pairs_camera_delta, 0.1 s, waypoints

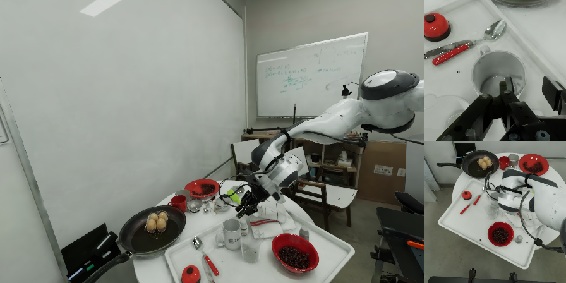R 120 318 762, -66 73 20, 3 -25 97, 36. Camera 640, -6 -97 -24

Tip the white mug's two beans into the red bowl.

position x=-14 y=+14 z=+5 rotation rx=+0.0 ry=-0.1 rz=+0.2 grip=-1
